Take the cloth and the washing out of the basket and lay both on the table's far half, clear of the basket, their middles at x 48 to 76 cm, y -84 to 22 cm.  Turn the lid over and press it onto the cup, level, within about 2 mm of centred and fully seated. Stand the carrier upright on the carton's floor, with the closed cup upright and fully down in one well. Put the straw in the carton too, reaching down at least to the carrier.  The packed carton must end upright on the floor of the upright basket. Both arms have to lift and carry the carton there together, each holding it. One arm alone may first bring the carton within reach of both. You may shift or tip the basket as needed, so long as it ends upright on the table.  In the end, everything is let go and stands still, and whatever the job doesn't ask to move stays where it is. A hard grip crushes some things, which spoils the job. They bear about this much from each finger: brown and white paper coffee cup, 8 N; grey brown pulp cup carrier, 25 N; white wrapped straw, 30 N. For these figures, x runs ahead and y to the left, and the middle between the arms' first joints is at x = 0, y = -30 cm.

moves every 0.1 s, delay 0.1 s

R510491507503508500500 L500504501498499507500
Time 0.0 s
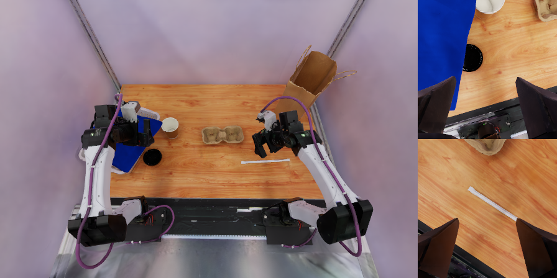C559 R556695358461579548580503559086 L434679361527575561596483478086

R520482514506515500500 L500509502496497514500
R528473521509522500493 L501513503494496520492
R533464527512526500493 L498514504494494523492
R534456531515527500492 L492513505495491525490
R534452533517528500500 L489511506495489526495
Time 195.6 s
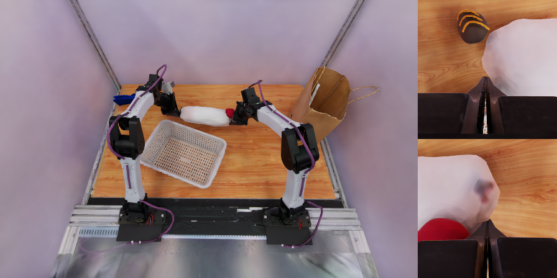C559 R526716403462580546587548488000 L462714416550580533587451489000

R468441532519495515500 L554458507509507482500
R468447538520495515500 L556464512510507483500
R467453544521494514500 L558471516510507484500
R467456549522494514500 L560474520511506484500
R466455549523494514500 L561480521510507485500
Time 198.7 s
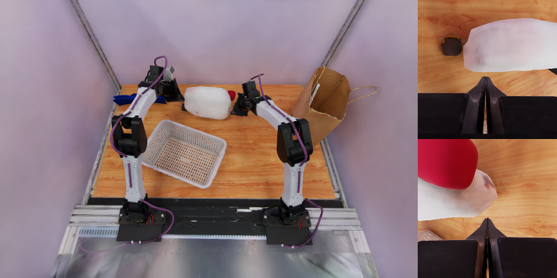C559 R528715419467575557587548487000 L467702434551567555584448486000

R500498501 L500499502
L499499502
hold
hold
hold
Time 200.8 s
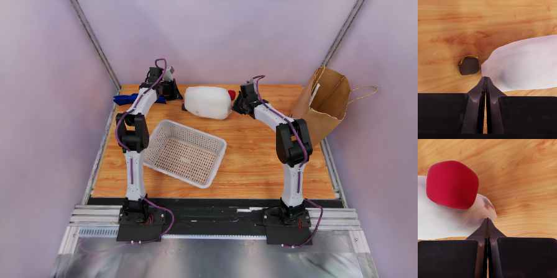C559 R530714427478566572586547483000 L464711443550565557585452479000

R487496505502499502500 L517510492496502498500
R484495503502497504500 L522509489496504497500
R481493502502496505500 L526509487495505495500
R478491502503495506500 L530508485495507494500
R478491502503495506500 L529508485495507494500
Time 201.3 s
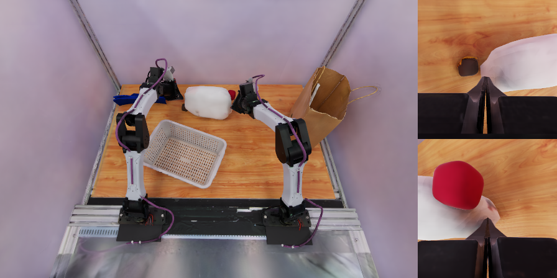C559 R529714428479566572586547482000 L464710443550565558585452479000

R475490501503494506500 L531508483494507494500
R473488501503493507500 L534508482494508493500
R470487500504492508500 L536508480493509493500
R468486500504492509500 L538507479493510492500
R465485499504491509500 L541507477493510491500
R465484499504491510500 L542506477493511491500
R465485499504491509500 L541507477493511491500
R465485499504491509500 L541506477493511491500
R465485499504491509500 L541506477493511491500
R465485499504491509500 L541506477493511491500
R465484499504491509500 L541506477493511491500
R467485499504491509500 L541506477493511491500
R467485499504491509500 L541506477493511491500
R467485499504491509500 L541506477493511491500
R469487506505492509500 L542508485494510491500
R471489513507493508500 L543509492496509491500
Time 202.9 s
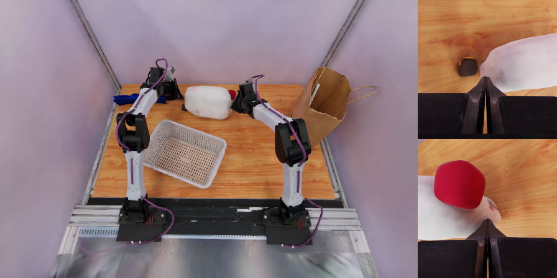C559 R529714428479565573586548482000 L465710443550564558585452479000

R472491519508494508500 L545511499498508491500
R473493523509494507500 L547513503498508491500
R473495523509494507500 L549516503498507491500
R473497522509494507500 L550518503497507491500
R473500519509493506500 L551521500497507491500
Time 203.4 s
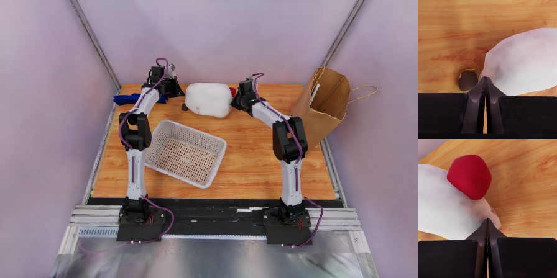C559 R529714435481561577586549482000 L465711450550559563585452478000

R473502518509493506500 L552523500497508492500
R472505517509493505500 L553527499497508492500
R472508517508493505500 L554530498497508493500
R471506510506491505500 L553528491495509493500
R470508506505491505500 L553530488494509493500
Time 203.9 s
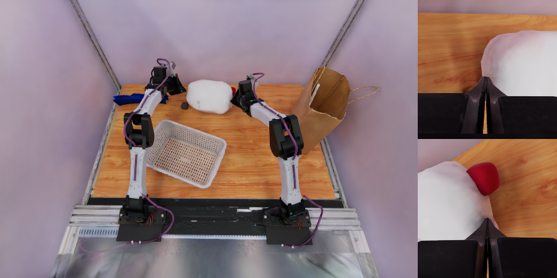C559 R531716444485554583585550483000 L467713459549552570584452476000

R470508503504490504500 L553531486493509494500
R470508502504490504500 L552532485493509494500
R469508501503490504500 L552532485493509494500
R469506500503490504500 L551532483492509494500
R469505500503490503500 L550532482492510494500
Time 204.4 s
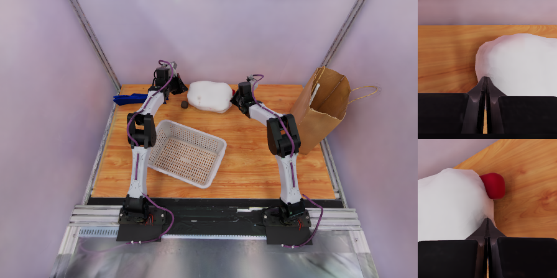C559 R532720448487550586585551484000 L469715464549547574584452475000

R469503500503490503500 L550532482491510495500
R469499502504491504500 L550530483492510495500
R470500502505491504500 L550529483493510495500
R470500501504491504500 L550529480492510495500
R470499500504491504500 L550529478491510495500
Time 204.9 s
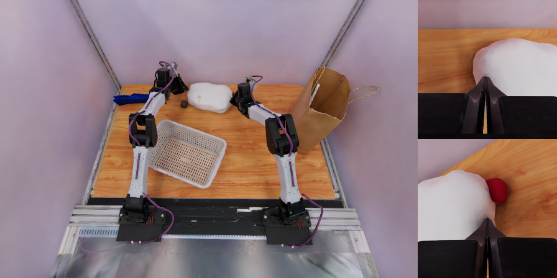C559 R531722450487549586585551484000 L469717466548546575584452475000

R470499499503491504500 L550529477491510495500
R471499498503491504500 L550529477491511496500
R470499498503491504500 L550528476491511496500
R470498498503491504500 L550528476491511496500
R471499498503491503500 L550529476491511496500
R471498497503491503500 L550529476491511496500
R478498498502493503500 L538521482493508497500
R485498499502495502500 L526514488496506498500
R486498499502496502500 L523512490496505498500
R494498499501497501500 L511507495498503499500
R502498499501499500500 L499501501500501500500
